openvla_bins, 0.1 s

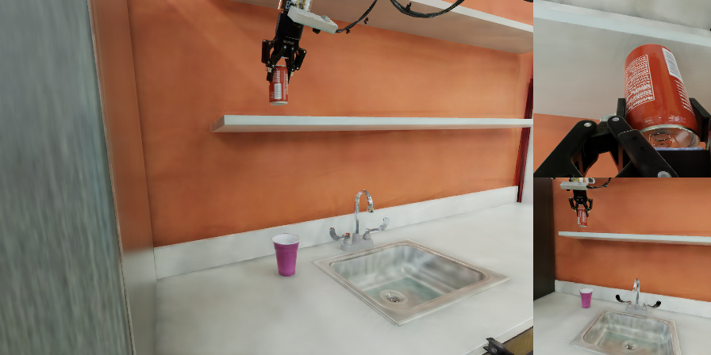R 33 -288 762, -21 86 46, -83 9 -55, 58. Camera 438, -3 -99 -14

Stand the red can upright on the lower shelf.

127 131 132 128 128 129 52
